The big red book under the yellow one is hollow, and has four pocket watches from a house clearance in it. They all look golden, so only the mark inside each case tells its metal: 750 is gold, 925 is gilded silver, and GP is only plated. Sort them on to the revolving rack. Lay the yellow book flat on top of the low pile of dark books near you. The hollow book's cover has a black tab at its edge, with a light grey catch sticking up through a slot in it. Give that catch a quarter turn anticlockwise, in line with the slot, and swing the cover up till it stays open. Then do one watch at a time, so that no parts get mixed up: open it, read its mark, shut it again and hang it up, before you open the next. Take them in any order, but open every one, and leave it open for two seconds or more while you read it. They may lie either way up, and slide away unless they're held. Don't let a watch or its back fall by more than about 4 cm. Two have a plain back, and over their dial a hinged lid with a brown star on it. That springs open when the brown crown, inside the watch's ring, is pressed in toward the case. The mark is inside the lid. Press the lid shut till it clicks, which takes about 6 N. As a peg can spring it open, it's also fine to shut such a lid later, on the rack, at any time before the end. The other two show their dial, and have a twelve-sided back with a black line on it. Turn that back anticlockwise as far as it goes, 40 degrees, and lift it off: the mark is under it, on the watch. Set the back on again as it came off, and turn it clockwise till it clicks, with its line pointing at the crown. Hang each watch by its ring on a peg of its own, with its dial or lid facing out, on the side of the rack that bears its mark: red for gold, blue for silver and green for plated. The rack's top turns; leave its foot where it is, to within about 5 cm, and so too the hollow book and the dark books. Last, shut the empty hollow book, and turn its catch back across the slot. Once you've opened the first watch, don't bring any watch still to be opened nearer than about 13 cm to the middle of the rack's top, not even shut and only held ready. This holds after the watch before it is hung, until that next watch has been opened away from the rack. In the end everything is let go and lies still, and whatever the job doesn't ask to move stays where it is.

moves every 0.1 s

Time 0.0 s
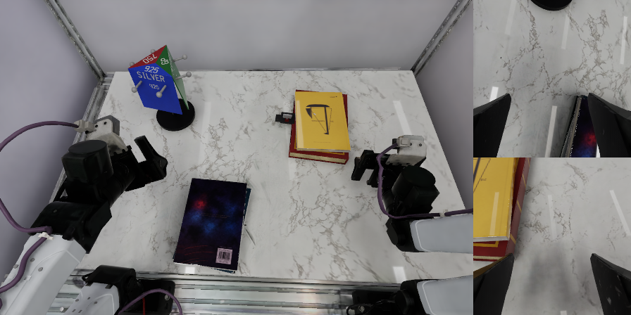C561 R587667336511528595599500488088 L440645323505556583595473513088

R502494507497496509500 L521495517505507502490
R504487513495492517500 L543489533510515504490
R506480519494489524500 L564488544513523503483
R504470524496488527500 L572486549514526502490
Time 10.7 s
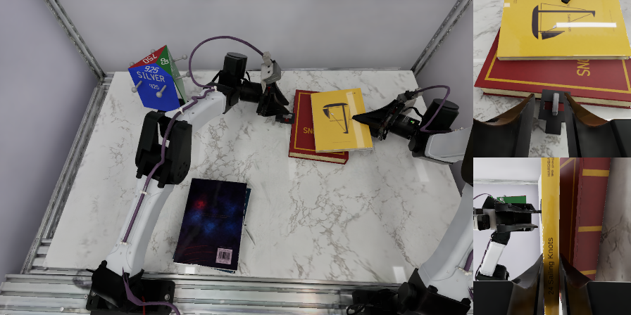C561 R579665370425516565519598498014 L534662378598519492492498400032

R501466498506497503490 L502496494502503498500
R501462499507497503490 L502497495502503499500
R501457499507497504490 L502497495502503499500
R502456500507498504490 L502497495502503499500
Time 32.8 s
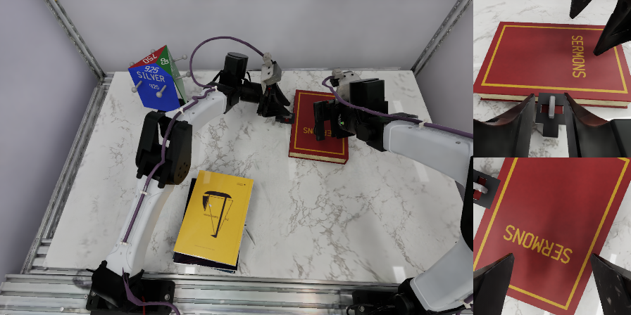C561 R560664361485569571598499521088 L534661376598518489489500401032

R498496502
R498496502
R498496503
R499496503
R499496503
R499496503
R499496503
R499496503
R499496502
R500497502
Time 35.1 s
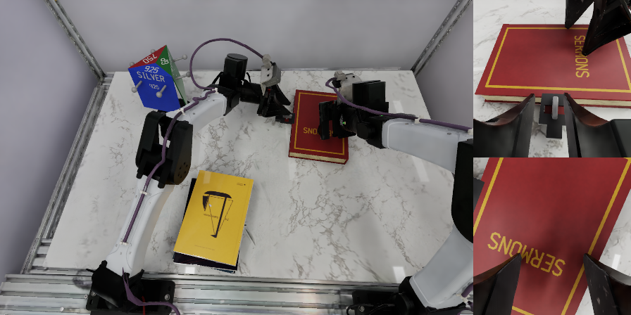C561 R562669365483570570597502522071 L534661377598516490489504401032

R513557450476501494500 L500526495496501502500
R513557451476501494500 L500525495495500502500
R513556451476501494500 L500524496496500502500
R513556451476501494500 L500518496497500501500
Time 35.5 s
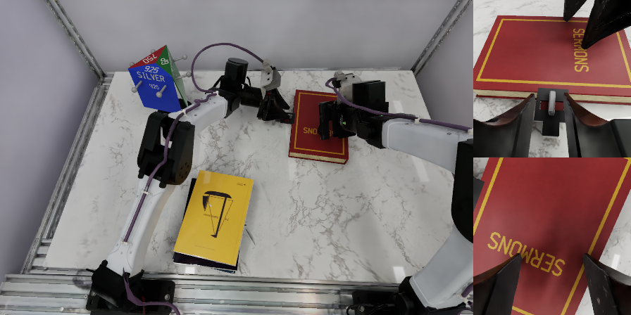C561 R562669365483570570597502522071 L534665376598517489489501401032

R513556452477501494500 L500509498
R513556451477501494500
R513556452477501494500 L500497501
R513556451476501494500 L500497501
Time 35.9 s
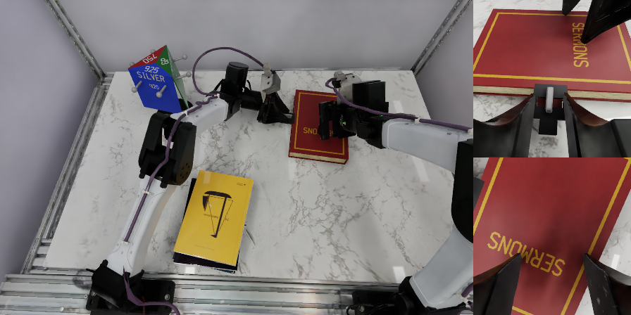C561 R562669365483570570597502523071 L534669375598517489488500401032

R513557451476501494500 L500497501
R513556451476501494500 L500497500
R513556452477501494500 L500497500
R513556452477501494500 L500497500
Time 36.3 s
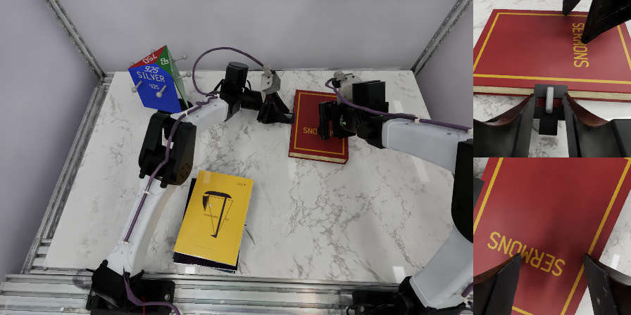C561 R562669365483570570597502523071 L534669376598517489489500401032

R513556452477501494500 L500497500
R513556451476501494500 L499497500
R513556451476501494500 L499497500
R513556451476502494500 L500497500
R513556452477502494500 L500497500
R513556452477502494500 L500497500
R513556452477501494500 L500497500
R513556451476501494500 L500498500
R513556451476501494500 L500498500
R513556451476502494500 L500498500
R513556452477502494500 L500498500
R513556452477502494500 L500498500
R513556452477501494500 L499498500500500500468
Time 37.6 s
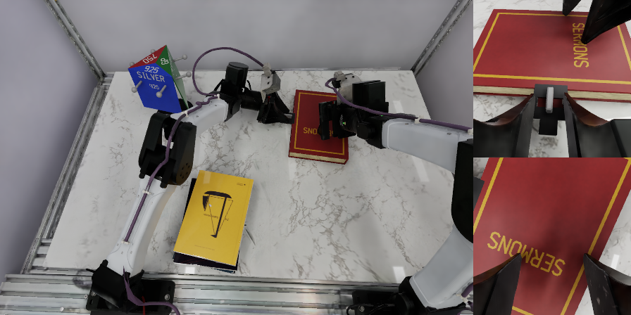C561 R562669365483570570597501523071 L534669376598517489489500401032

R513556451476501494500 L500498500500500500468
R513556451476501494500 L501495502500497501479
R513556451476502494500 L503492504501494501494
R513556452477502494500 L503495504500489501494
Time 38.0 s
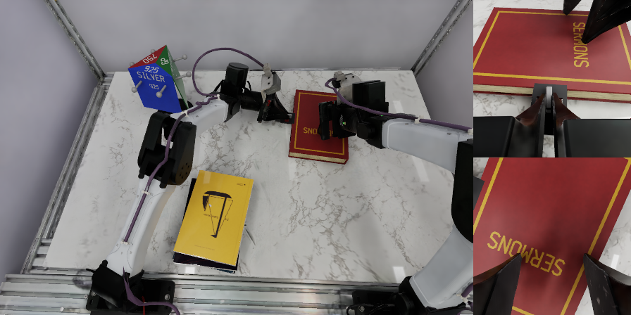C561 R562669365483570569597501523071 L534669375598518491491500400007

R513556452477502494500 L502497503499485500494
R513556452477502494500 L501498504499480499494
R513556451476502494500 L500498505499476499494
R513556451476502494500 L500497506499472498494
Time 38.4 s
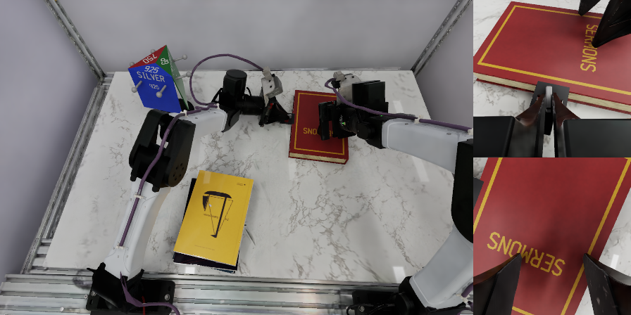C561 R562669364483570569597501523070 L534669375598520510510500400007

R514556451476502494500 L500496507499470497494
R514556452477502494500 L499494509500467496494
R514556452477502494500 L499493511500465496494
R514556452477502494500 L498491512501463495494
